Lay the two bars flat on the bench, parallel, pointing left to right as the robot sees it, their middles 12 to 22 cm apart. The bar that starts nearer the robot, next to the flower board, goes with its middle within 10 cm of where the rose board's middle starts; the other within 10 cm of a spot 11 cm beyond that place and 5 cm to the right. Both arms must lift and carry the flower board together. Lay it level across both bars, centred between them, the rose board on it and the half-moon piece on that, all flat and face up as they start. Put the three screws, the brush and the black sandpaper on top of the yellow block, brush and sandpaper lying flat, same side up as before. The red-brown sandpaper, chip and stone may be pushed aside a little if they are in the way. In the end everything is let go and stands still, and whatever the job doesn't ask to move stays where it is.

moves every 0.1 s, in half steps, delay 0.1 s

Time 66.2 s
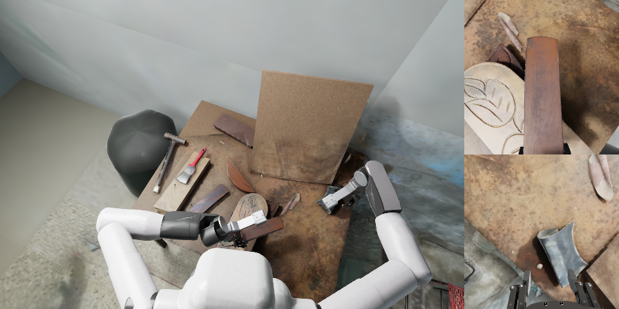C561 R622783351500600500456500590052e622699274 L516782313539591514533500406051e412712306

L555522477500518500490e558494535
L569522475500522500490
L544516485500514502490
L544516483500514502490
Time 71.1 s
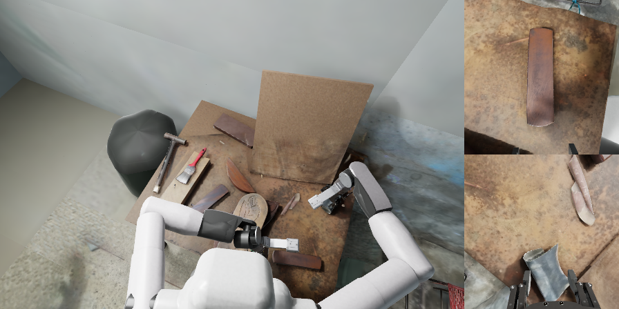C561 R606784352498600503454497589052e622697275 L541796298538592495489499401069e439715315

R438506502502496502500e492490515 L441490513503494506500e461460506
R421506502502494502500e489488520 L430488515501492506500e450450506
R448500502 L448492518503496506500
R444500503502494502505 L450496516503496504500
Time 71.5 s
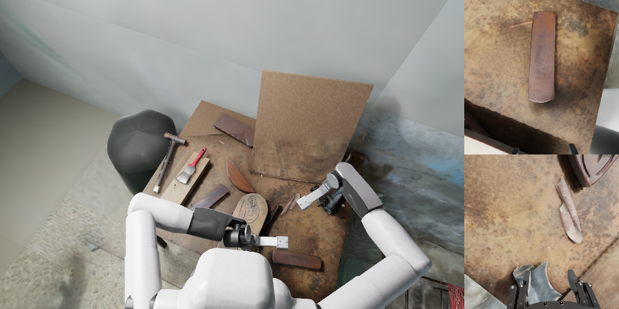C561 R595785353498600504452495588052e620696278 L530794300535594497493499400069e432709316

R434504503502494502505 L437496512503494504500
R421506502502492502500 L427496514501494506500e448462490
R443504501502494502500 L449498512501496506500e469460497
R443504501e487488520 L450498516503496506500
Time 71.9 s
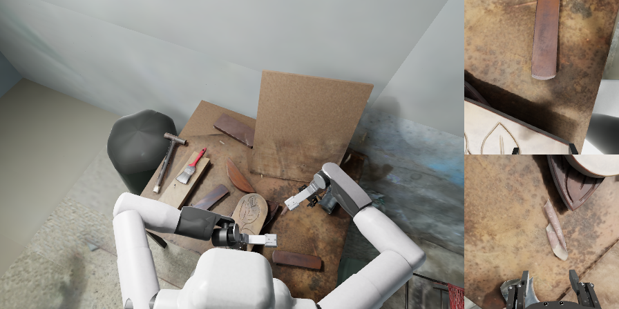C561 R583786354497600506450493586056e618696281 L519793301532595498496499400069e423704314

R434506505502496502500e482486527 L437498514503494504500
R422504504504492501500 L427498514501492506500
R445502501502494502500 L449498510501494504500
R445504501500494502506 L449498512503496504500e468468487
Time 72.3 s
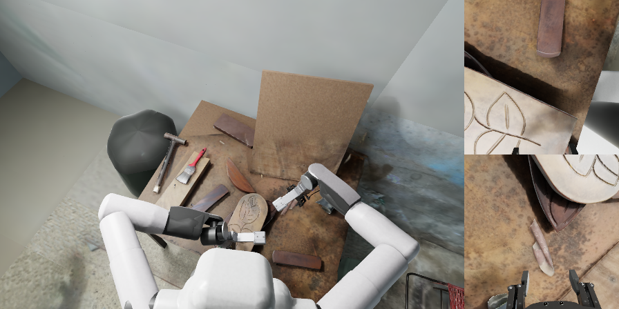C561 R570786354495600508448491585056e615695286 L507793303529596499499499400069e414699311

R434506503502496502506 L437498512501494506500e460462480
R419506503503494504500 L428496516501494508500
R441504499502494502500 L450496514503496504500
R443506501502496502500e476492526 L447498513503494504500
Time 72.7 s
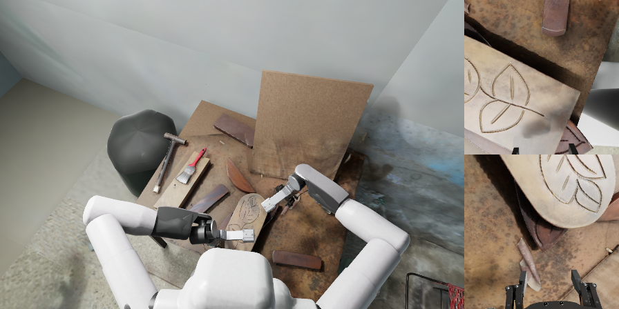C561 R558787355494599509446489583062e610696291 L496793304525597500502499400069e407693307

R434506503502496502500e469492531 L437498512501494506500
R425504502502494502500 L429498513501494506500
R446504503 L449498512501494504500
R443506501502496502507 L449498510501494504500
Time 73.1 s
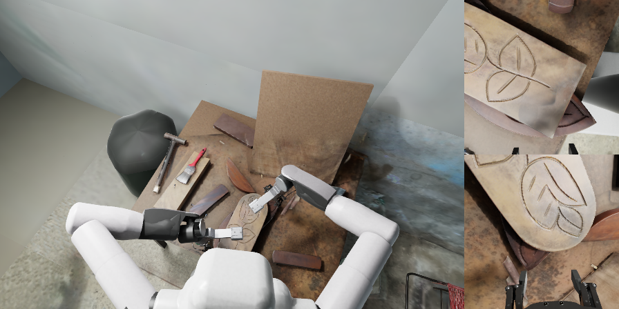C561 R546788356493599511444487582062e605695296 L484793306522598501506500400069e399690300

R434506505502496502507 L439498512501494506500
R419506503503494504500 L429498513501492506500
R443504501 L449498510501494504500
R443504499502496502500 L449498510501494504500
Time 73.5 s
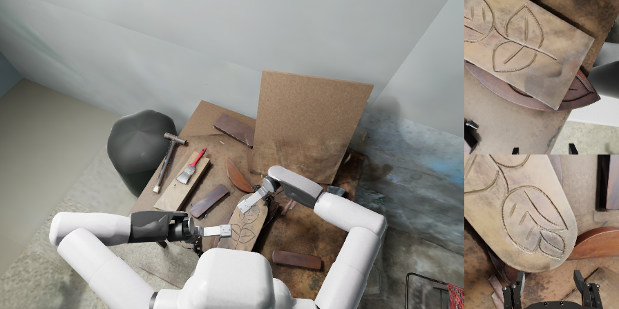C561 R534789357491599512442485580068e598697301 L472793307518598501509500400069e392687293

R434506503502496502500 L439498512501494504500e461504444
R419506503503494504500 L429498513501492506500e457510432
R445504501 L451498510501494504500
R445504501502496502500 L453498510501494504500
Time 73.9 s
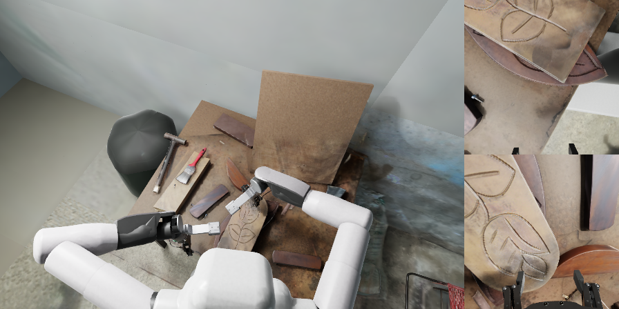C561 R522790357490599514440483578068e591699305 L461793309515599502512500401069e386687283

R434506503502496502500e453502522 L439498512501494504500
R419506501503494504500 L428498516501492504500e470514430
R446506503 L448498514501492504500e479520445
R447508500500496502500 L449500510501490504500
